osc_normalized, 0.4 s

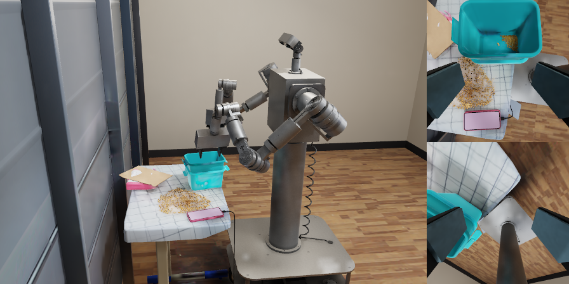R 345 -246 204, 8 8 -99, -68 -72 -12, 82. L 407 61 221, 9 -49 -87, -99 -16 -1, 82. Camera 553 1716 885, -9 -93 -34, -100 10 0

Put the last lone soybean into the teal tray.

done
